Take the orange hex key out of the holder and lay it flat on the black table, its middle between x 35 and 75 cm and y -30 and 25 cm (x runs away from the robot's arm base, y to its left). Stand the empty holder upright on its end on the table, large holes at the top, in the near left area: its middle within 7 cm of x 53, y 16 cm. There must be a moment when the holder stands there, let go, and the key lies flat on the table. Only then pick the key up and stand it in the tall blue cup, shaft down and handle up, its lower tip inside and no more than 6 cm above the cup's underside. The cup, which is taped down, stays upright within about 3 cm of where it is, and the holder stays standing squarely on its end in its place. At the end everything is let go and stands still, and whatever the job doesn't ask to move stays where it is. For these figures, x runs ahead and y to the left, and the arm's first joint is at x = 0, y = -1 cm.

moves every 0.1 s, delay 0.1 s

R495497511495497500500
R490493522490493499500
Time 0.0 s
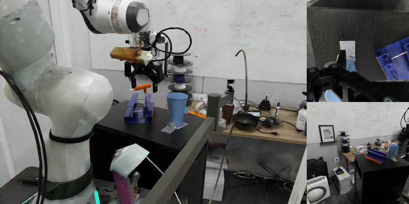C519 R492564465505599511414498551089e442456359

R483489540482488499500
R479486554476484499500
R480488563472482499460
R482492568469481499460
R487498567468481499460
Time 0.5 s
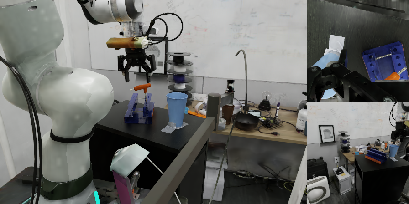C519 R483559479507599489406511531076e447455378

R490502566468481499464
R494505562468481499473
R497507559468480499483
R500510554468480499492
R501512550468480499500
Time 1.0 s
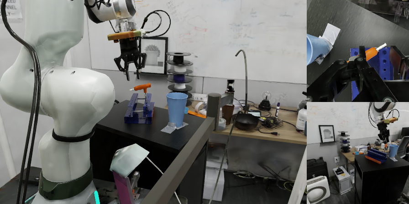C519 R479560498517588456402520501040e455465414

R504515544469480499500
R505517540469480499500
R508520532469480499500
R510522526469481499500
R512525518470481499500
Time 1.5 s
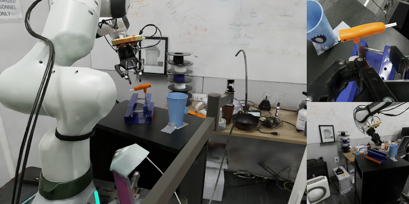C519 R481567508535566433407516468040e455489441

R514526511471482499500
R514523505475484499500
R513518501478487499500
R509508501486492499500
R505498501492496499500
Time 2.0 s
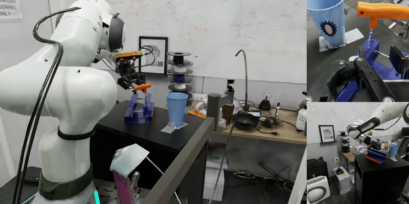C519 R486579510550543425416505446040e450509453

R502492502496498500500
R501489502
R501489502
R501491501
R500494500
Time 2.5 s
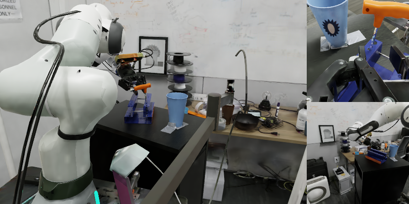C519 R486577510551542425416503445040e449512454

R500497500
hold
hold
hold
hold
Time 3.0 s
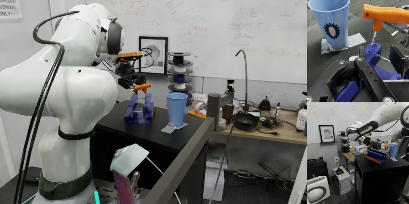C519 R486577510552540424417503445040e449512454

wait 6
R502502495501502500500
R505505489502504500500
R510508481504507499500
R513512473505509499500
R513513469507510499500
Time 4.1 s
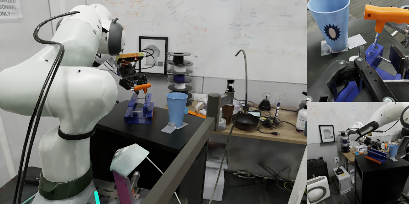C519 R489578508549540423415504448041e450511453

R512512469507509500500
R507508473506507500500
R503506478506504500500
R498504484505503500500
R495504488505502500500
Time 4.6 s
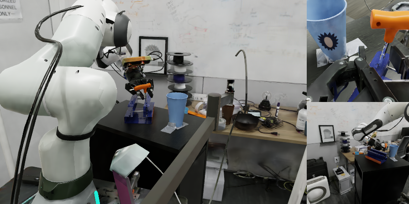C519 R494581501544541421412505454041e455506451

R494503490504502500500
R494504492504502500500
R494504493505502500500
R494504494505502500500
R496502493503501501500
